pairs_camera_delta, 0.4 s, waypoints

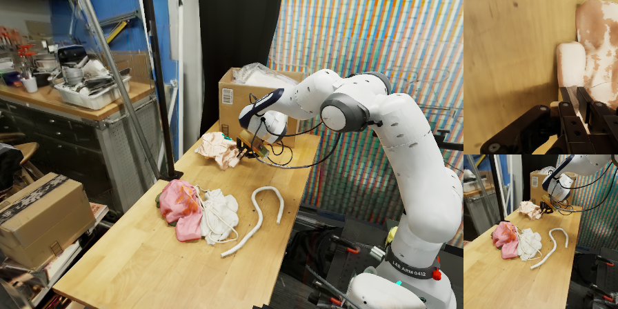R 40 7 1377, -48 57 67, -74 -68 5, 10. Camera 784, 0 -84 -54

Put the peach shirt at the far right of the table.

position x=-3 y=+1 z=+10 rotation rx=+1.0 ry=-0.8 rz=+1.2 grip=+23
